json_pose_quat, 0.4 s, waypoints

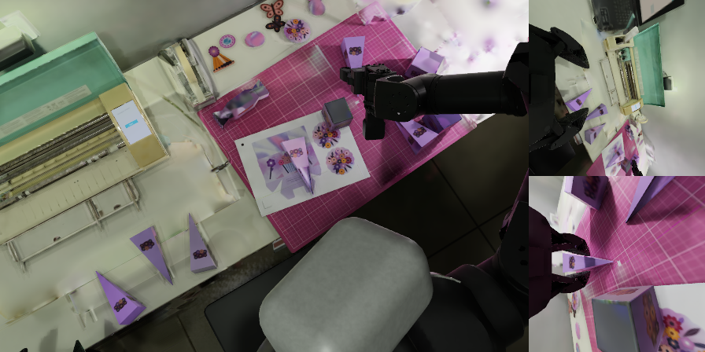R 510 -424 25, 54 -25 -81, 42 91 0, 37. L 259 458 240, 74 -29 -61, -37 -93 -1, 92. Camera 170 49 1140, 18 -10 -98, -50 -87 0
{"right": {"position": [0.510, -0.424, 0.025], "rotation": [0.303, 0.204, 0.929, -0.066], "gripper": 0.037}, "left": {"position": [0.259, 0.458, 0.240], "rotation": [0.080, 0.881, -0.168, 0.435], "gripper": 0.092}}

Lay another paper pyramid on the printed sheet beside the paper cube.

{"right": {"position": [0.508, -0.425, 0.022], "rotation": [0.301, 0.201, 0.930, -0.065], "gripper": 0.028}}
